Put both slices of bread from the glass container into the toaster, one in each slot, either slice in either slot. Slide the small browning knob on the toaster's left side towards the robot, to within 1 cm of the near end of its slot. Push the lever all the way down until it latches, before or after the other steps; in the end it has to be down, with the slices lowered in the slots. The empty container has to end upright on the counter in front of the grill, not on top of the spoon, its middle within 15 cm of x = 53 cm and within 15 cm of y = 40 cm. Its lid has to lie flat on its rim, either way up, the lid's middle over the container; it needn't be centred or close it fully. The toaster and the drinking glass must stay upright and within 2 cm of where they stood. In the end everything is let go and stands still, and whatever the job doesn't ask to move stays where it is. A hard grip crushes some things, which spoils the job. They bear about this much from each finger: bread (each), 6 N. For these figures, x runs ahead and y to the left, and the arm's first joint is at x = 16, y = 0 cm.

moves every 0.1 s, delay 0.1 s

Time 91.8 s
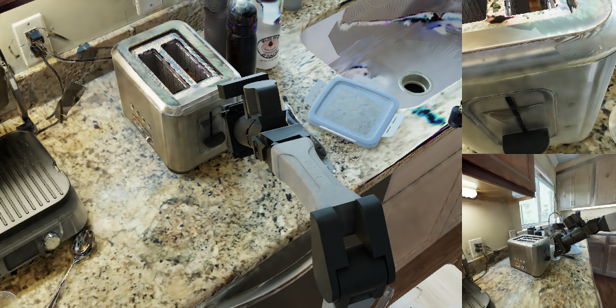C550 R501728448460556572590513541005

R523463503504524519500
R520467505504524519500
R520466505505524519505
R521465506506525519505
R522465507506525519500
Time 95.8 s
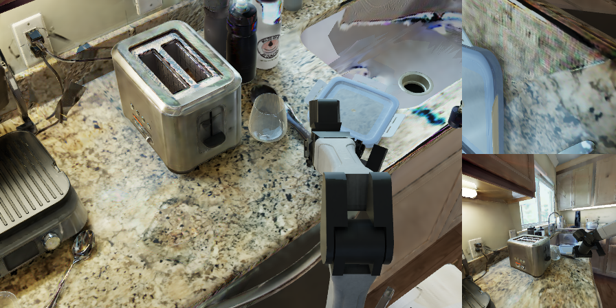C550 R551751463534576555465565432026

R505467516510502500500
R505468516510502500500
R505472514508502500500
R504480508506501500500
R502487504504501500500
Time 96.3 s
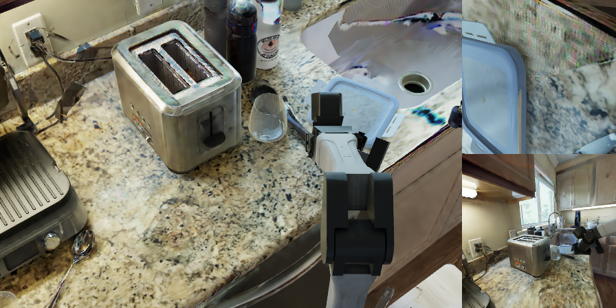C550 R552745467535572560464569437026

R500493501
R500494500
R499494500
R499494500
R499495500
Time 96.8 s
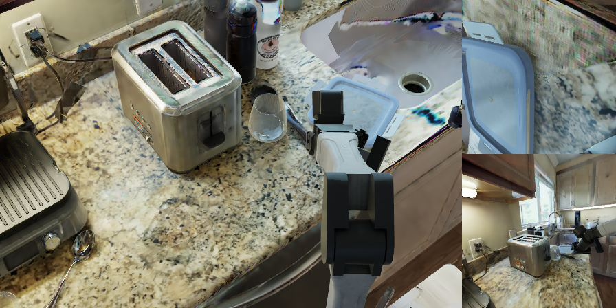C550 R553744467535572560464570438026

R499497500
hold
hold
hold
R505507507500500500495
R510514514500500500495
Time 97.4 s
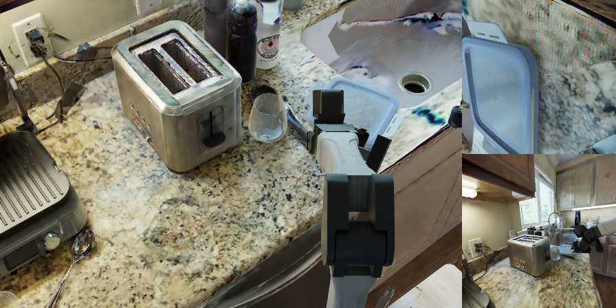C550 R553742468535570562464571440022

R514522517
R514531516495499500500
R510536512493498500500
R503529508494497500500
R502524508496497501500
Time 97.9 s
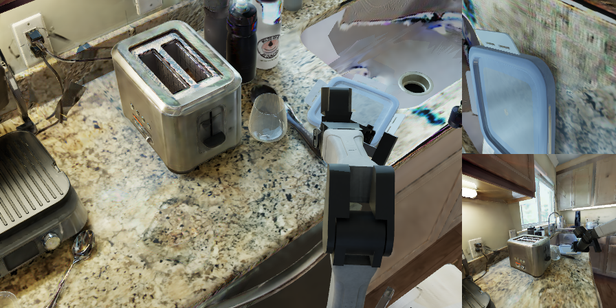C550 R558746473538569562463572442020

R502522508496497501500
R503523508496497501500
R502525506495497501500
R501525505495497501500
R501525506495497501500
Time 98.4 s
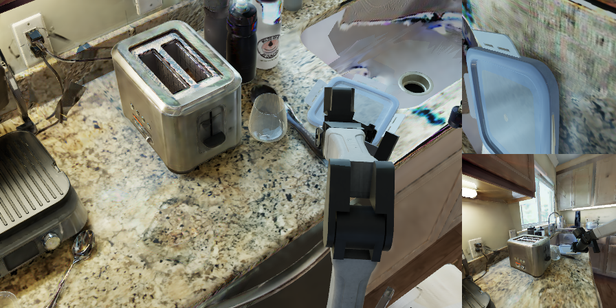C550 R560747476537569562462573443020

R501525507495497500500
R501524506495497500500
R500523503495497500490
R500521502496497501490
R500519501496497501500
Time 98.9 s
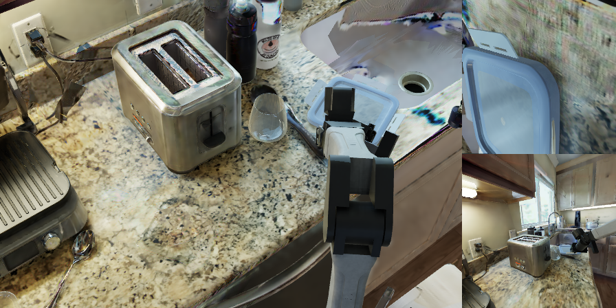C550 R560749478537568563463573443007

R500521500495497501500
R499521499495498501500
R499521500495498501500
R499518499495498501500
R499511500497498500500
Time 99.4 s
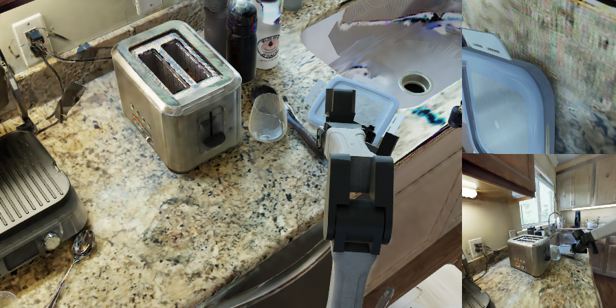C550 R560752478536570562463571440010

R499506499498499500490
R499506498498499500490
R499504498
R499503499
R500502499
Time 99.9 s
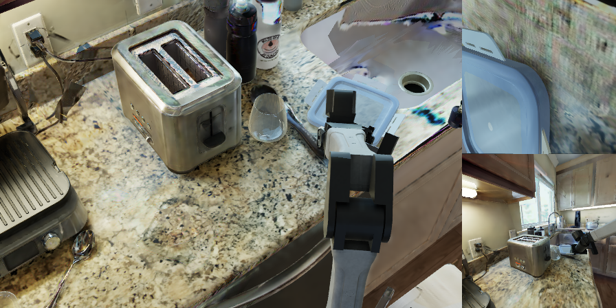C550 R560753478535571561464571439000

R500502499
R500502499
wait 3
R494491490
R488480480
R489480481
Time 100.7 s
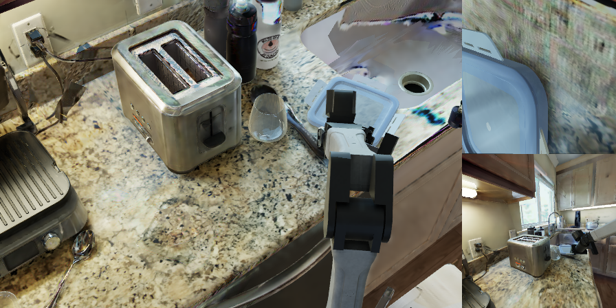C550 R560753476535573559464569437000

R493481487
R493483495504501499500
R493484496504501499500
R494484496504501499500
R495484496504501499500
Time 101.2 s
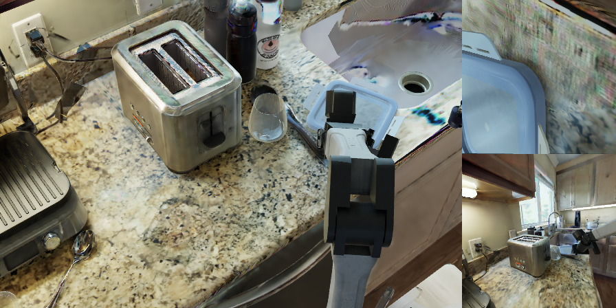C550 R559752474535574558464568436000

R497485498504502500500
R499489499503502500500
R500495500
hold
hold
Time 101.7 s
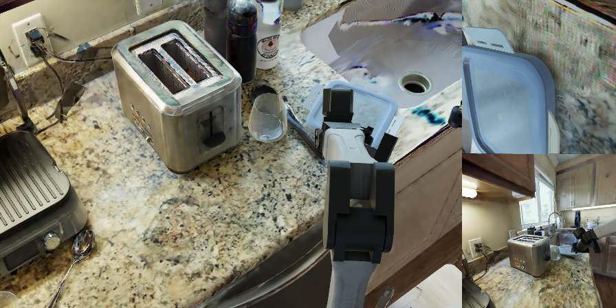C550 R558748473536571560463570439000

hold
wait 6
R499504498500499500527
R498506496500499500527
R498505496500499500521
R498500498
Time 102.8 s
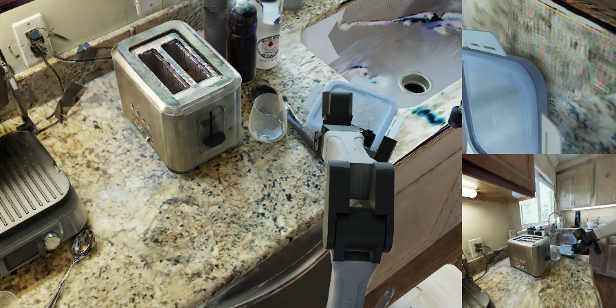C550 R558751472536572559463569438028

R498496501
R499495501
R499495501
R499495501
R499496501
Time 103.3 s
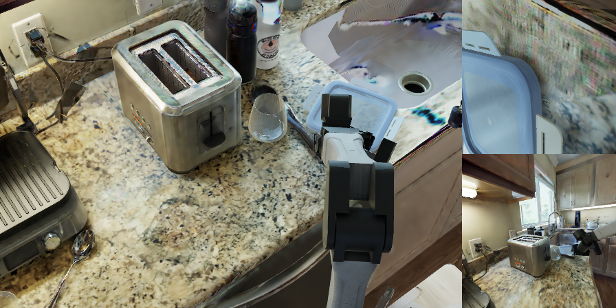C550 R558751472536572560463570438028

R499498501
hold
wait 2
R506488495501496493500
R512476491502491487500
R522478489503488481500
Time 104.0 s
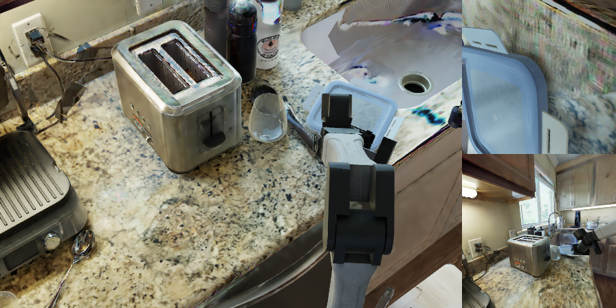C550 R557747471536569563469572439028

R530486491504487477500
R539505488501488475508
R540519485498488475507
R538522486497487475500
R536518487497486475500
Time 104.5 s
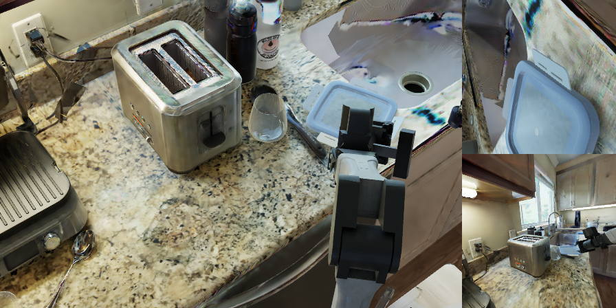C550 R570742469543547577501585448035

R536515489498485475500
R535517489498485475500
R533523492497485476500
R530530496494485477500
R518535498491488485500
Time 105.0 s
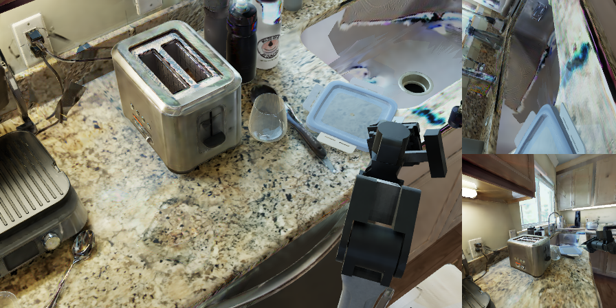C550 R584739467543524587536584459034

R513535503489490490500
R510528509490492493500
R514522513492494494500
R517514515494496495500
R516510512495497496500
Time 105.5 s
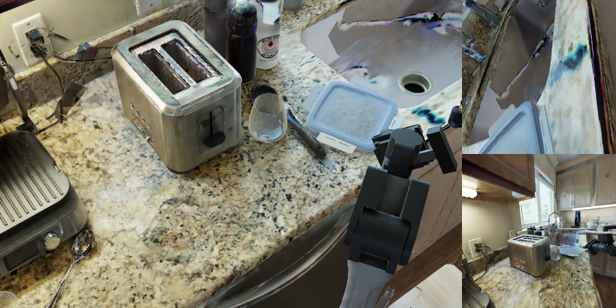C550 R586747469536529589549575456034

R515512509496498497500
R514515508496499498500
R514517508496500499500
R515517508497500499500
R515516508497500499500
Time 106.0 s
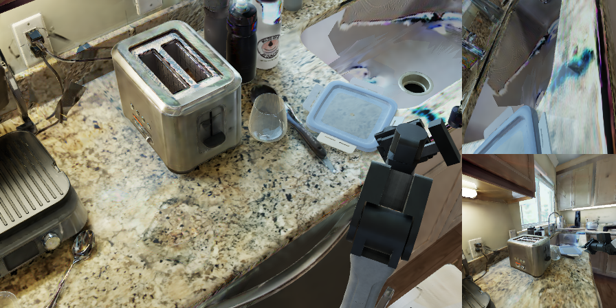C550 R588748472534530589552573455034

R514515506497500499500
R512511505
R511509504
R512508504
R512509504
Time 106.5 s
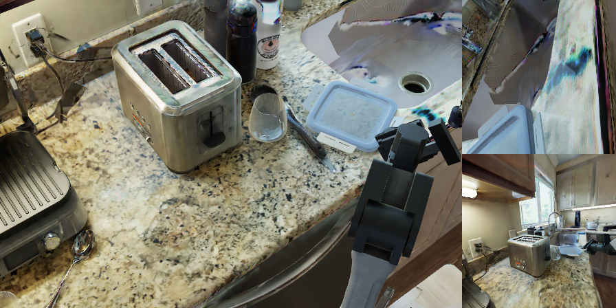C550 R588750472534531589553572455034

R512509504
R509509502
R504506501
R501502501
R501502500
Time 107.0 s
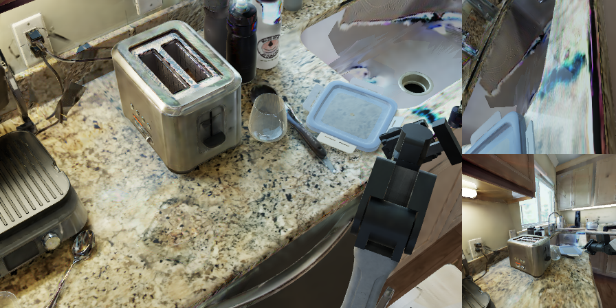C550 R591751473535531588553571454034

R501502500
R500502499
R500502499
R500502499
R500502499
R500502499
R500502499
R500502499
R500502499
R500502499
R500502499
R500502499
R500502499
R500502499
hold
R497503504500499500500
R495505508500497500500
R495505508500497500500
R494505511499495500500
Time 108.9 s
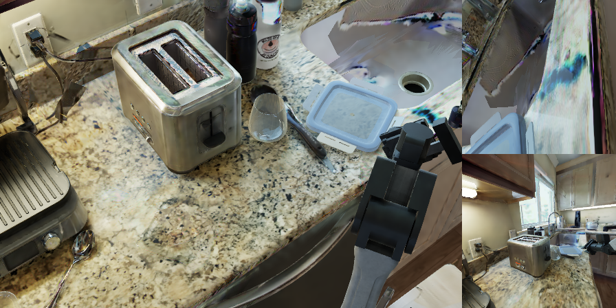C550 R592751474534531589553571455034

R492505512499494501500
R491505513499493500500
R490505510499493500500
R489505510499493500500
R489505511499494501500
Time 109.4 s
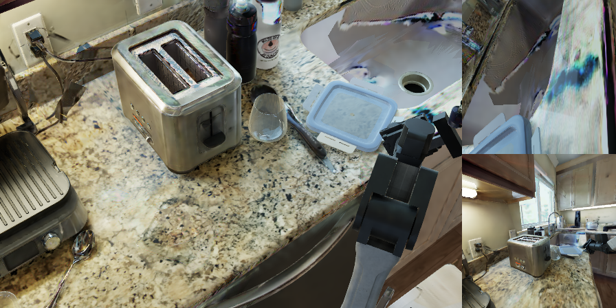C550 R591751478531530590555571457034

R488505512499494501500
R489504509499495501500
R491505506499496500500
R491504504499496500500
R491505504499496500500
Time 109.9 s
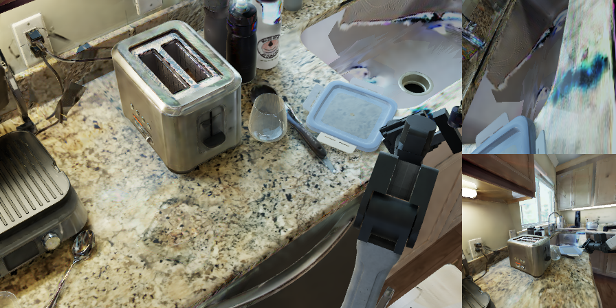C550 R591751479529531591556571458034

R491505504499497501500
R491504504499497501500
R492504503499497501500
R492504503
R492504503
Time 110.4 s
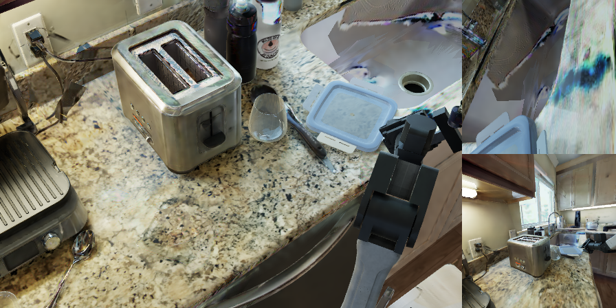C550 R591751480528531591557571459034

R493504502
R493504502
R493504501
R493504501499498501491
R494504501499498501491
R495503501500499500489
R496501501500499500495
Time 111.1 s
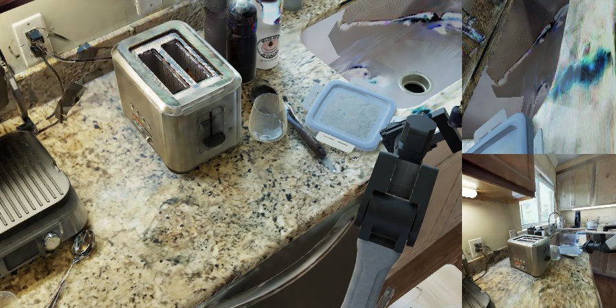C550 R590753480526532591557571459021

R497502500500500500489
R499500499
R500500499500500500488
R502499498500501500493
R505500496
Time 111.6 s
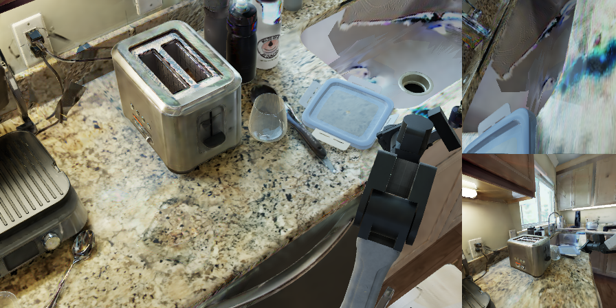C550 R587753481522531592558572462001

R507501495500503499500
R507501495500503499500
R507501495499503500499
R506501496
R504501497
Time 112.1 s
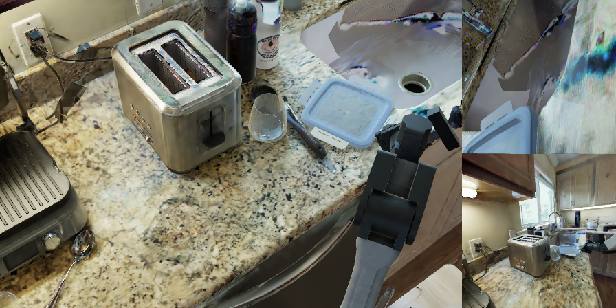C550 R587753481523531592558572462001

R504501497
R504501497
R504500497
R503501497
R502501498
R502500499
hold
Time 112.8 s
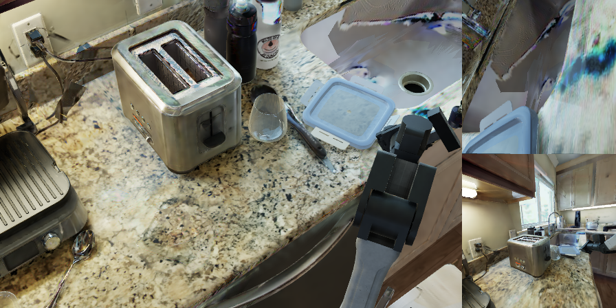C550 R588753481524531592558572461001

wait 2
R502493499503506504499
R503486498507511508499
R502480498510515511499
R500473500513516512499
R499466501516516513499
